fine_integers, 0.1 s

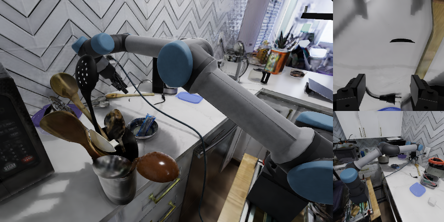R 784 135 90, -24 -56 -79, 86 -51 10, 49. Camera 76 576 463, 56 -63 -53, -72 -69 6
78403,13456,9025,23213,12705,-7053,4941

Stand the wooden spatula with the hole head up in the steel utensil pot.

79203,12924,8595,23024,12902,-7039,4956
